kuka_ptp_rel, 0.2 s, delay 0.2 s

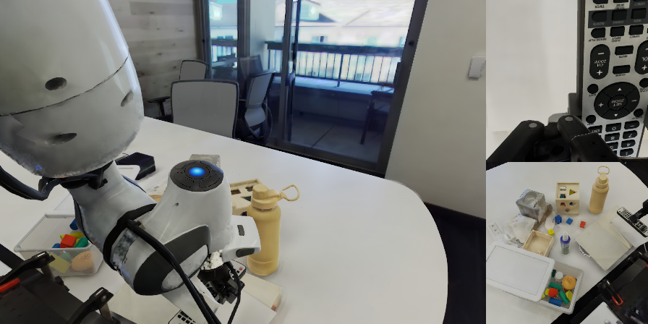R joints -90 40 32 -143 -52 175 -8, 354 -264 138, 24 14 -96, 7 98 16, 49. Camera 7 -536 648, 78 45 -44, 50 -87 -1

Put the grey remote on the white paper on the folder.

PTP_REL {A1 2.90, A2 2.58, A3 -3.17, A4 2.08, A5 -0.42, A6 1.95, A7 0.34}
GRIP(8.3)
